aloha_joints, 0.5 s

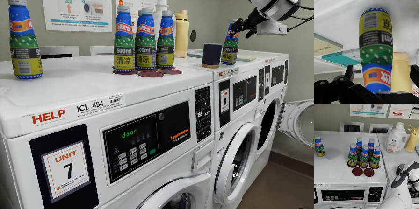R joints -26 21 -24 -84 43 150 -46, 595 -590 134, 69 -39 -61, 50 87 0, 85. Camera 202 432 145, 61 -72 -33, -75 -66 5
[-0.458, 0.367, -0.423, -1.473, 0.756, 2.622, -0.798, 1.00]

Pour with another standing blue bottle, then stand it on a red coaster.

[-0.508, 0.579, -0.405, -1.224, 0.794, 2.590, -0.766, 1.00]
